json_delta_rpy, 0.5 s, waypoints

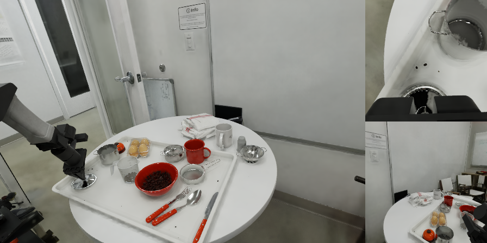R 360 247 31, 41 28 -87, 57 -82 0, 2. Camera 46 -511 560, 74 51 -43, 52 -85 -12

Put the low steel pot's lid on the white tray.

{"arm": {"position": {"x": -1.0, "y": 1.7, "z": 2.0}, "rotation": {"roll": 0.4, "pitch": 0.4, "yaw": -0.5}, "grip": 0.43}}
